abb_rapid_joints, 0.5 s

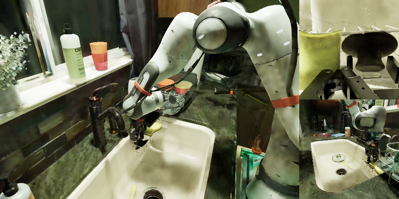R joints 6 34 -13 -119 17 152 -20, 573 -79 -80, 0 1 -100, 1 100 1, 53. Camera 180 533 521, 42 -79 -45, -88 -47 0
MoveAbsJ [5.9,34.2,-13.0,-119.0,16.6,152.1,-19.6], vmax, fine, tool0;
g_MoveTo 53.3;

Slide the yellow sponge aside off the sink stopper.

MoveAbsJ [5.9,34.4,-13.0,-118.7,17.0,152.0,-20.1], vmax, fine, tool0;
g_MoveTo 52.9;
